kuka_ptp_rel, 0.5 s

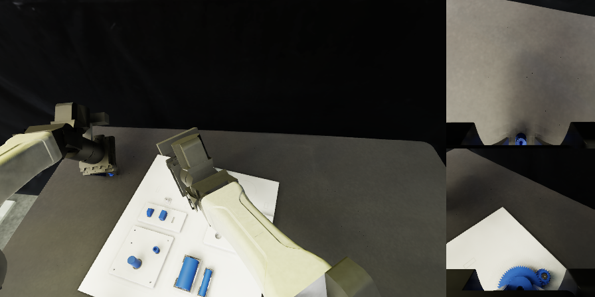R joints 36 138 109 -12 -2 -1, 500 113 38, 61 47 -64, 61 -79 0, 30. L joints 12 136 111 -38 -1 -1, 519 360 15, 45 11 -89, 23 -97 0, 33. Camera 198 -25 569, 62 9 -78, 10 -99 -3

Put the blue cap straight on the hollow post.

R: PTP_REL {A1 -0.31, A2 0.43, A3 0.67, A4 -0.91, A5 -1.55, A6 -0.96}
R: GRIP(0.0)
L: PTP_REL {A1 0.00, A2 0.06, A3 0.38, A4 -0.22, A5 0.00, A6 0.03}
L: GRIP(32.8)
